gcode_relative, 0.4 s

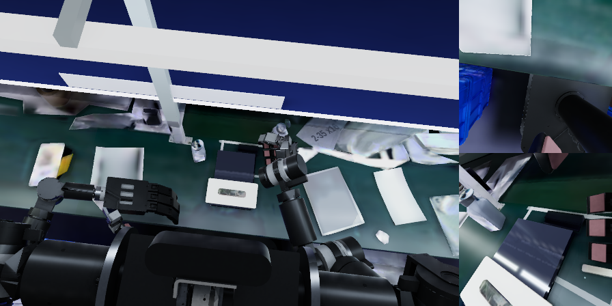R 539 -116 115, 94 27 -18, -16 -10 -98, 75, tips -29 90 163, -12 167 192, -15 193 169, -13 211 140. L 187 295 162, -79 -47 -39, -60 48 64, 117, tips -32 -93 162, 55 -217 211, 50 -243 185, 42 -260 153. Camera 22 -24 1405, 34 2 -94, 11 -99 2

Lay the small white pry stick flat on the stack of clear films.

T1 G91 G1 X0.5 Y-0.8 Z-4.6 A0.1 B0.1 C0.0 S74.9
T2 G91 G1 X0.0 Y0.0 Z0.0 A0.0 B0.0 C0.0 S116.8
